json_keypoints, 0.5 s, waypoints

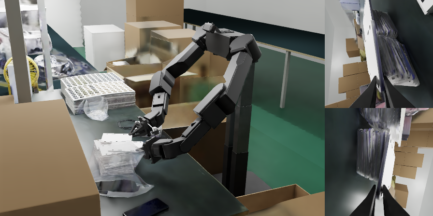R 552 90 72, 91 28 -30, 29 8 95, 11. L 580 310 91, 57 -76 -31, -18 25 -95, 11. Camera 1004 1740 836, -33 -88 -34, -94 35 0
{"right": {"points": [442.1, 57.2, 108.1, 547.2, 88.9, 57.2, 556.2, 91.5, 86.7]}, "left": {"points": [511.2, 400.9, 128.0, 577.2, 313.8, 76.0, 582.9, 306.0, 105.7]}}

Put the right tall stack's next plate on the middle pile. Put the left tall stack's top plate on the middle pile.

{"right": {"points": [442.2, 57.0, 108.6, 548.7, 89.1, 62.5, 554.5, 90.8, 81.6]}, "left": {"points": [512.3, 402.1, 129.0, 578.6, 314.1, 80.0, 583.1, 308.0, 103.0]}}
